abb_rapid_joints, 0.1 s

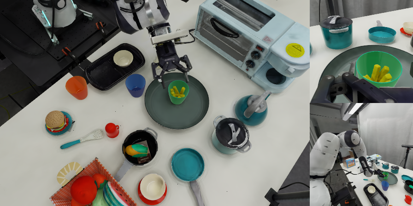R joints 19 34 -4 -122 -123 124 -19, 666 29 92, 81 -51 -31, -53 -85 0, 87. Camera 910 -370 857, -30 34 -89, 75 66 0
MoveAbsJ [19.1,33.9,-3.8,-122.2,-123.0,123.8,-19.0], vmax, fine, tool0;
g_MoveTo 87.4;

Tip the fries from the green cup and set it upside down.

MoveAbsJ [18.3,36.4,-4.2,-119.3,-125.2,125.1,-18.6], vmax, fine, tool0;
g_MoveTo 87.8;
